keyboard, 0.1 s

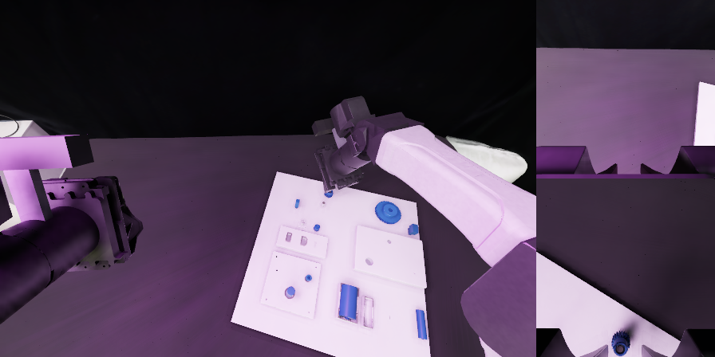R 168 506 297, -10 94 34, 96 0 28, 36. L -205 315 116, -4 67 74, 100 0 5, 25. Camera 547, 0 84 54, 100 0 0

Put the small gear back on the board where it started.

R> f1 L> x1
